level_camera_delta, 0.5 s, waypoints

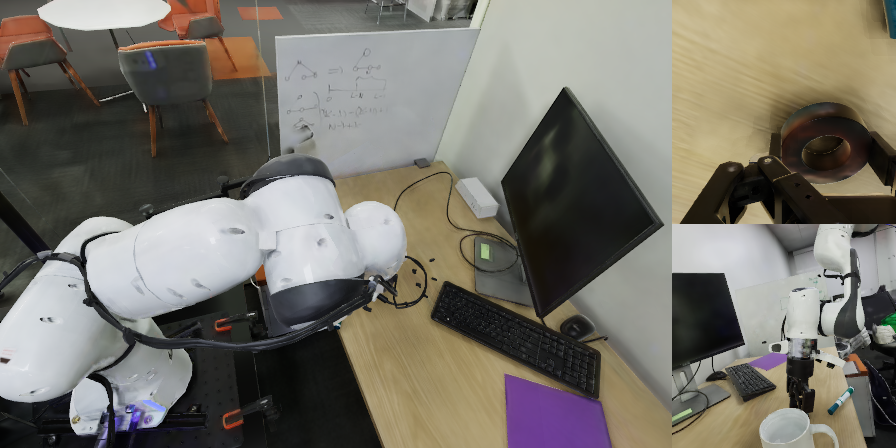R 181 880 583, 15 97 20, -77 -1 63, 66. Camera 892, 6 74 68, 100 -8 0

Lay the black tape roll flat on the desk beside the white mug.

R502501501500501500459
